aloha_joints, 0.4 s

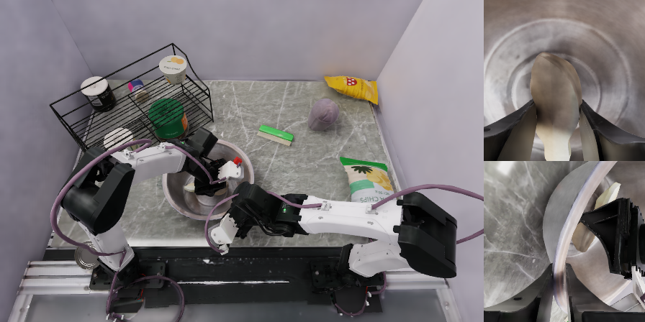R joints 66 81 44 -13 -2 -71, 168 12 101, 23 61 -76, 59 53 61, 15. L joints -34 103 60 -31 24 52, 266 80 32, -1 -48 -88, -100 0 1, 44. Camera -123 8 861, 51 -2 -86, -1 -100 2
[-0.591, 1.793, 1.045, -0.543, 0.411, 0.910, 0.51, 1.145, 1.414, 0.760, -0.221, -0.034, -1.231, 0.17]

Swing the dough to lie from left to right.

[-0.585, 1.803, 1.089, -0.593, 0.445, 0.958, 0.48, 1.145, 1.414, 0.760, -0.221, -0.034, -1.231, 0.08]
